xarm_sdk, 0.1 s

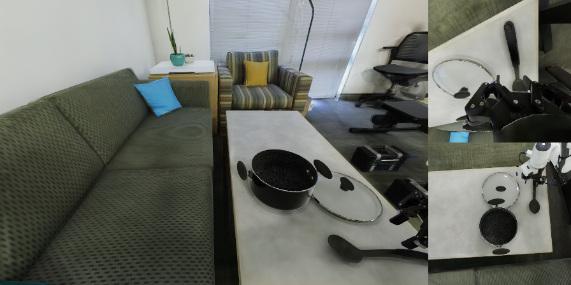R 424 -40 76, 11 28 -95, -83 56 6, 67. Camera 268 481 521, 83 -15 -54, -18 -98 -1
arm.set_servo_cartesian([424.4, -40.1, 75.7, 176.1, 17.1, -125.0])
arm.set_gripper_position(641)

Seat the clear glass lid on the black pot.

arm.set_servo_cartesian([478.3, -45.6, 92.0, 175.0, 11.3, -145.9])
arm.set_gripper_position(635)
